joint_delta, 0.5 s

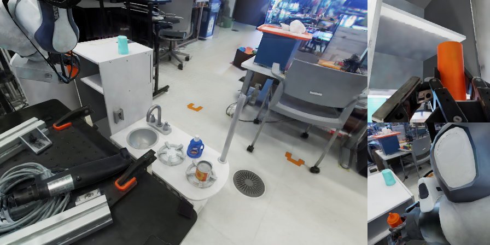R joints 6 43 37 -125 -157 141 140, 450 450 356, 64 46 -61, -58 81 0, 33. Camera 166 -335 675, 64 46 -61, 64 -76 10

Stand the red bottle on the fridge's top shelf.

R522574487567490472487467
